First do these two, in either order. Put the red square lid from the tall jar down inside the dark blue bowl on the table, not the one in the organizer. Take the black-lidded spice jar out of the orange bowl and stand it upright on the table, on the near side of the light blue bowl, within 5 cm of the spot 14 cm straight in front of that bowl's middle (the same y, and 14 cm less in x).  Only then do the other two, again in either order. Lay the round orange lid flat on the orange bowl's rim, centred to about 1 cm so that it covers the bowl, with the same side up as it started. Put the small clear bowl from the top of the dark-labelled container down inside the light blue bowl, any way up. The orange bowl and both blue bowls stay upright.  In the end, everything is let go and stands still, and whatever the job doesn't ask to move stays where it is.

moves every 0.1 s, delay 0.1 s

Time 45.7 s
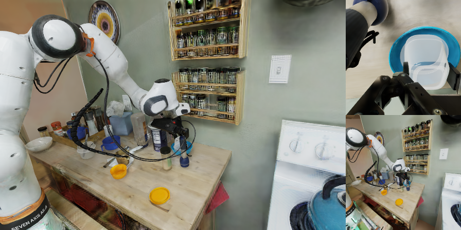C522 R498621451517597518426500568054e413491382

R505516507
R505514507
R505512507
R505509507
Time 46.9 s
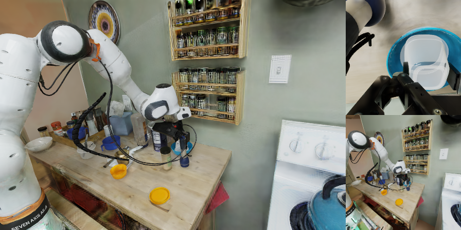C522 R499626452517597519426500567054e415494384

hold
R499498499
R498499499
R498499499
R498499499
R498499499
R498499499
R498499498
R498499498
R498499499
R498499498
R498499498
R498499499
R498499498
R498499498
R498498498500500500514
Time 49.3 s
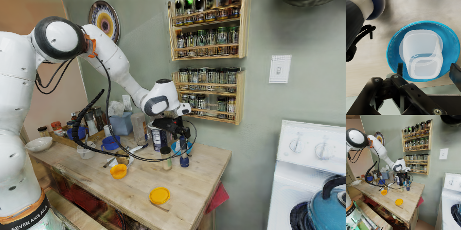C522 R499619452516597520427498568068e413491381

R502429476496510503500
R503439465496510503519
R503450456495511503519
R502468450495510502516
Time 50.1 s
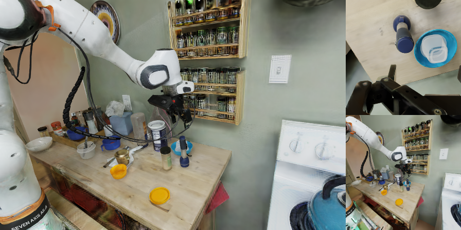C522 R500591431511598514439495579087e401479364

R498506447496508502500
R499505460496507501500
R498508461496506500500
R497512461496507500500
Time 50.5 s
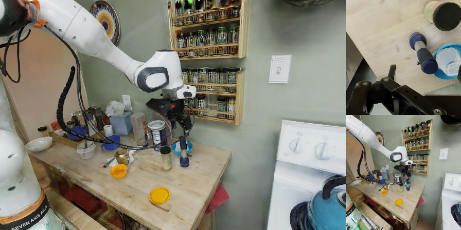C522 R498593418508599511444495583087e399477359

R497516456496508501500
R500513464497507500500
R500516464497507499500
R500519465497506499500
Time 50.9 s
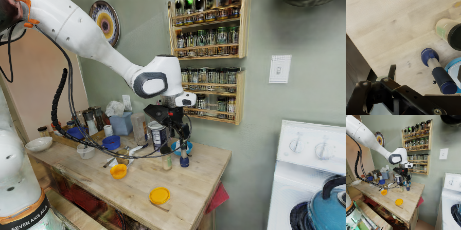C522 R496597407505600509449495586087e398476356

R499524462497507499500
R501519469498506498500
R500523470498506498500
R499526472497506498500
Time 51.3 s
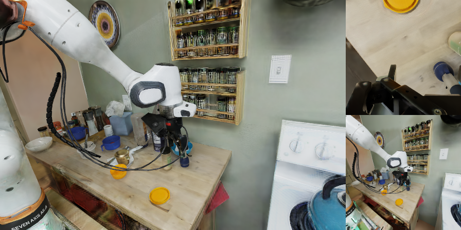C522 R493604397503600507454495589087e398476355

R498531470497507499500
R501526476497506499500
R502531479497506499500
R503536482497507499500
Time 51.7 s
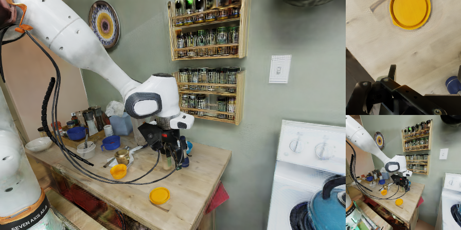C522 R489611389501600505458496591087e399476355

R501543482497508500500
R504537485498507499500
R506538489498507499500
R509535493498506499500
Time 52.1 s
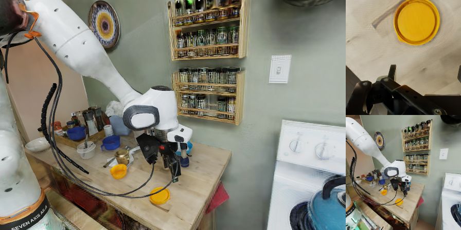C522 R486621385500600503463497593087e403478358

R510533495498505499500
R510531496498504499500
R511527497498503499500
R513520498
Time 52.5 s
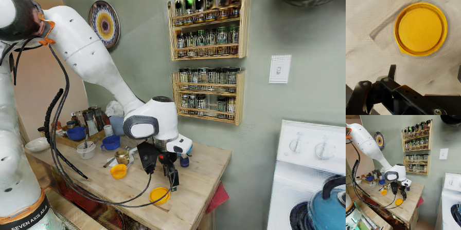C522 R484630383498600502468497595087e407480362

R515517499
R516514500
R517514501
R516514501
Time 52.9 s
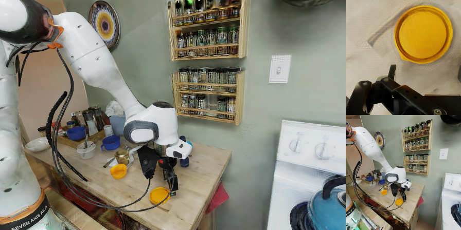C522 R483634382497600501469498595087e410482364

R516515501
R516515501
R517513500
R517510500
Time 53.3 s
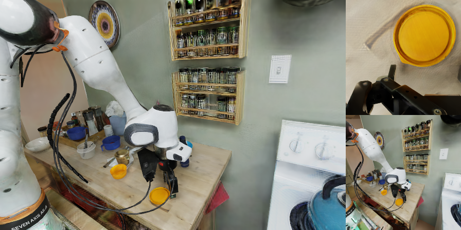C522 R483636382497600501469498595087e412483366

R517507501
R516505501
R516505501
R513505501
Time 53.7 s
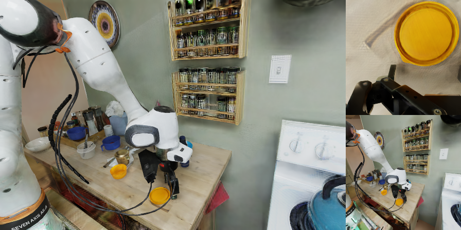C522 R485637382498600501469498595087e413484367

R509505500
R505503500
R502501500
hold
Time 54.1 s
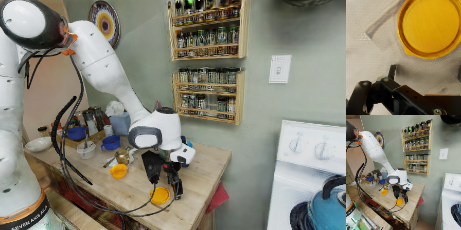C522 R488639382499600501469499595087e415486368

R499498500
R498498500
R498498500
R498498500
R498498500
R498498500
R498498500
R498498500
R498498500
R498498500
R498498500
R497499500
R498499500
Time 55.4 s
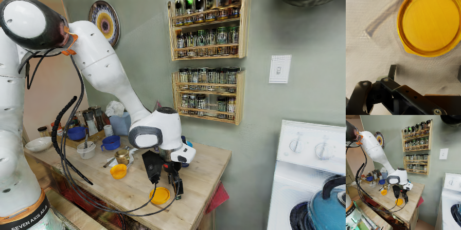C522 R488638383500600501469499595087e415486368

R498500500
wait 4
R492501497
R484501494
R478501492
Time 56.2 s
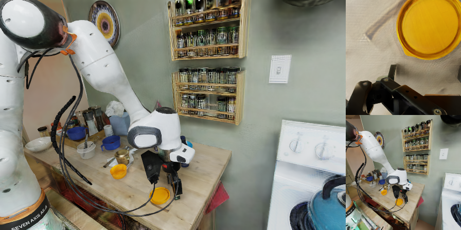C522 R486639382499600501469499595087e414485367

R476499492
R482498494
R484497496
R486497497
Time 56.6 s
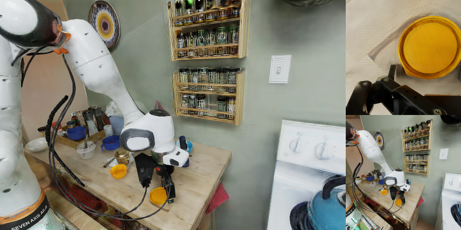C522 R480639380498600501470499595087e412484366

R487498497
R490499498
R491499498
R492499498
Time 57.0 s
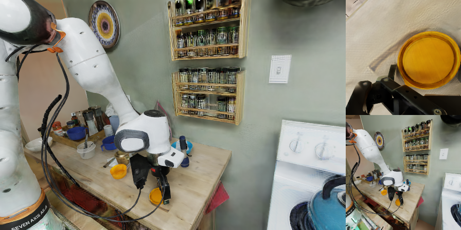C522 R476639379498600501470498595087e410482364

R492499498
R492498498
R494498499
R497498499
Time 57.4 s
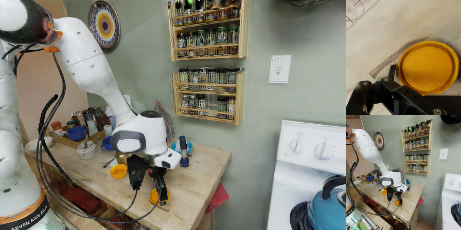C522 R474639378498600501469498595087e409482364

hold
hold
hold
hold
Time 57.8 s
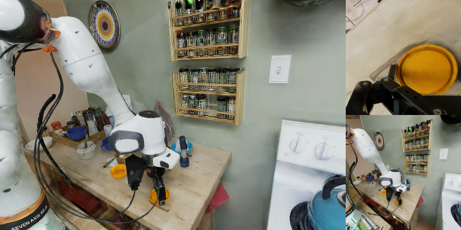C522 R473639378498600501469498595087e409481363

hold
hold
hold
hold
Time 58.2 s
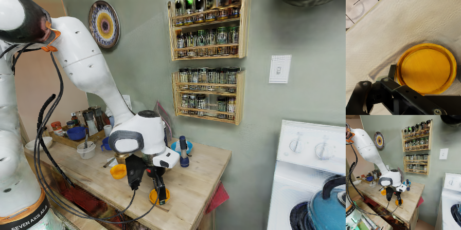C522 R473639378499600501469499595087e409481363

hold
hold
hold
hold
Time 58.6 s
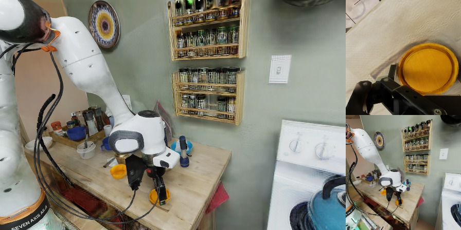C522 R473639378500600501469499595087e409481363

hold
R500500501500501500460
R500500501500501500460
R500500501500501500460
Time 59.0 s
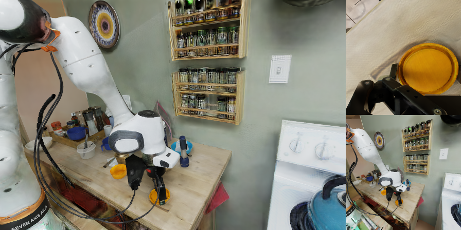C522 R473638378500600501469499595082e409481363

R499501500500500500460
R499501500500500500460
R500501500500500500460
hold
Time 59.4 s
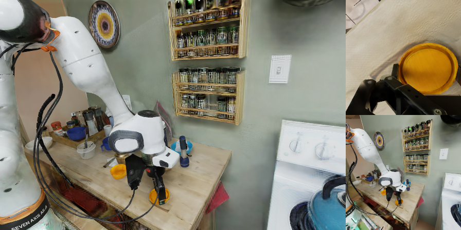C522 R473638378500600501470499595080e408481363

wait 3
R498489501500498500490
R496478503500497500490
R483466511500492500490
R467456520501488501490
R456458525501487502490
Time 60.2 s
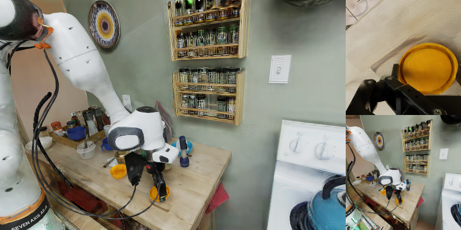C522 R473634379501600499464501593080e405479360

R451463527502487502490
R451469524502488502490
R461478517501491502490
R462482517500491502490
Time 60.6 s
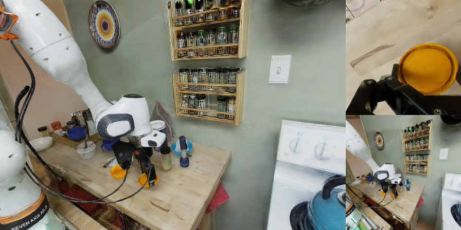C522 R461625388501600501452500588080e393474351

R462485519500490502490
R458486522499489502490
R465488518499491501490
R464490519499491501490
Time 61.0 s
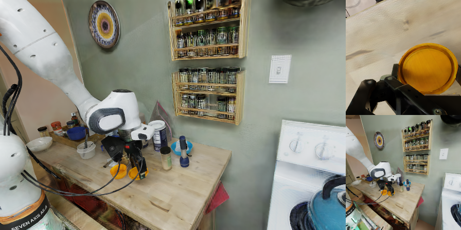C522 R451622394500600501443499582080e387473345

R464492520499490501490
R460493522499489501490
R467494518499491501490
R466498519499491501490
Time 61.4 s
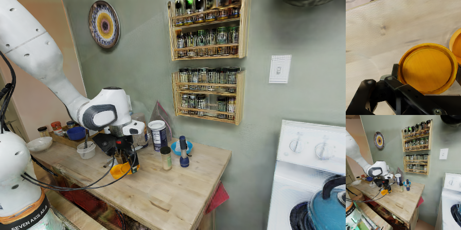C522 R441620401500600501435499576080e383472343

R465502520499490501490
R465504521499490501490
R469504519499492501490
R476508517500493501490
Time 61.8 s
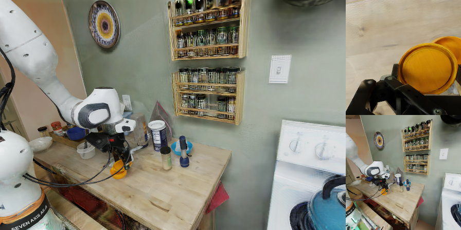C522 R431621407500600500427500568080e381472343

R482512514500495501490
R486515511500496501490
R489516510500496502490
R491515509500497502490
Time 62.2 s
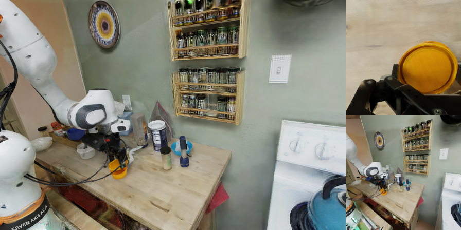C522 R425623410501600501423500563080e382472345

R493512507500497502490
R496511506
R499511504
R500512504
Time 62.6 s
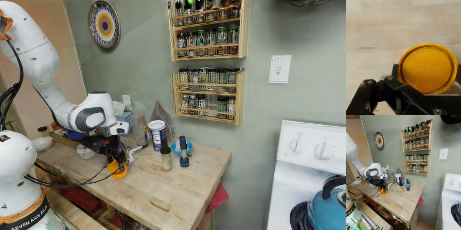C522 R423626412500600501422500562080e383473349

R500513503
R500511503
R500508503
R501505503
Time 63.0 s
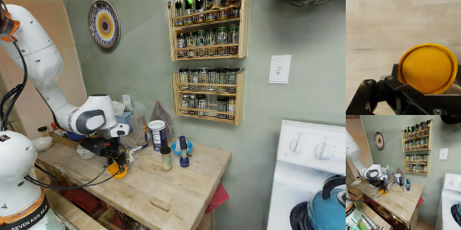C522 R423628412500600501421500562080e385473352

R501503504
R501502504
R501502504
R501502504
